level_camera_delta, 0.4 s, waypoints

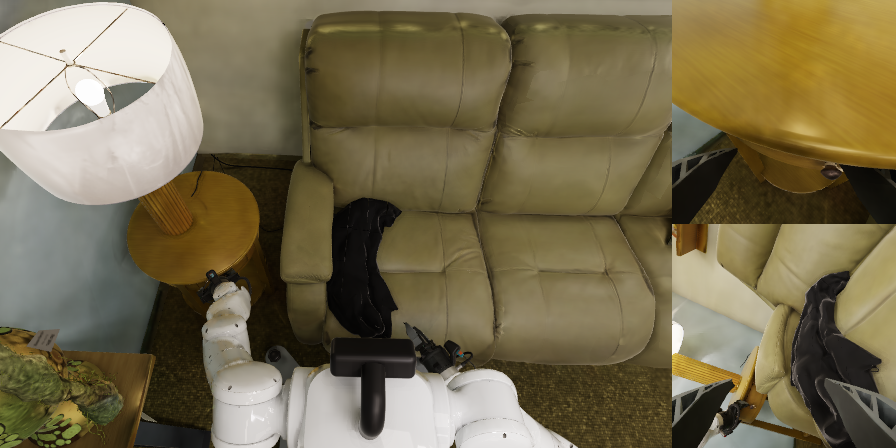R 221 1267 363, -48 14 86, 46 88 11, 85. L -442 1386 574, -47 68 56, 76 1 64, 85. Camera 1336, -1 86 51, 100 1 0

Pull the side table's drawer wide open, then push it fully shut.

L496495504501499499501
